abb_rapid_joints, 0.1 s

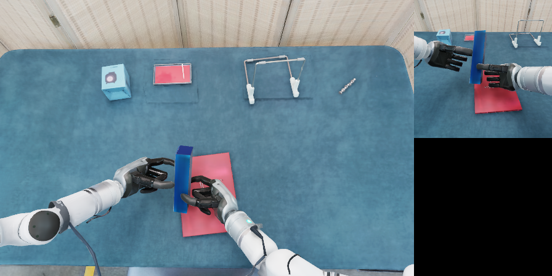R joints 32 -105 32 -101 -15 42 5, 368 12 118, 34 90 29, 74 -7 -67, 50, tips -18 90 120, -35 136 138, -34 87 88, -48 86 75, -63 84 62. L joints -61 -75 -8 -94 28 18 -72, 397 39 149, 5 -99 16, 74 -7 -67, 76, tips 12 86 128, 29 151 138, 35 91 91, 42 91 65, 60 93 55. Camera 209 -59 848, 38 2 -93, 0 -100 -3
T_ROB_R: MoveAbsJ [32.1,-105.5,32.4,-101.5,-15.4,41.6,4.6], vmax, fine, tool0;
T_ROB_R: g_MoveTo 49.9;
T_ROB_R: Set_thumb [-17.7,90.5,120.0];
T_ROB_R: Set_index [-35.4,135.6,137.8];
T_ROB_R: Set_middle [-34.0,87.0,87.9];
T_ROB_R: Set_ring [-48.4,86.1,75.3];
T_ROB_R: Set_little [-63.3,84.3,61.9];
T_ROB_L: MoveAbsJ [-60.9,-74.6,-7.7,-94.4,27.9,18.4,-71.7], vmax, fine, tool0;
T_ROB_L: g_MoveTo 76.4;
T_ROB_L: Set_thumb [11.9,85.8,128.0];
T_ROB_L: Set_index [28.6,151.4,138.3];
T_ROB_L: Set_middle [35.1,90.8,90.7];
T_ROB_L: Set_ring [42.3,91.3,65.2];
T_ROB_L: Set_little [60.2,92.9,55.3];

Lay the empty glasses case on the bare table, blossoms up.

T_ROB_R: g_MoveTo 31.0;
T_ROB_R: Set_thumb [-17.9,90.1,120.5];
T_ROB_R: Set_index [-35.4,135.1,137.7];
T_ROB_L: MoveAbsJ [-64.5,-76.4,-5.9,-94.8,24.6,21.3,-71.7], vmax, fine, tool0;
T_ROB_L: g_MoveTo 83.1;
T_ROB_L: Set_thumb [11.8,86.0,127.8];
T_ROB_L: Set_index [28.6,151.1,138.3];
